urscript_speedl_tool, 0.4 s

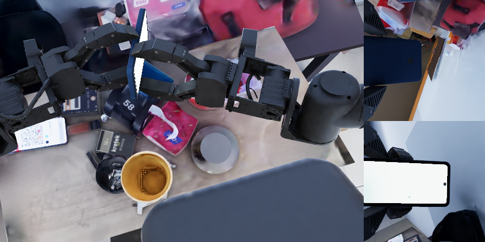R -86 617 249, -97 7 23, -1 94 -34, 81. L -81 633 290, 90 18 40, 2 -93 36, 86. Camera 862, 0 97 23, 100 0 0

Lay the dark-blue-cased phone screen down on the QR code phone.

speedl(in_tool([0.000, 0.000, 0.000, 0.00, 0.00, -0.01]), a=5) # right
rq_move(85) # right
speedl(in_tool([-0.001, 0.001, 0.001, 0.00, 0.00, -0.01]), a=5) # left
rq_move(93) # left
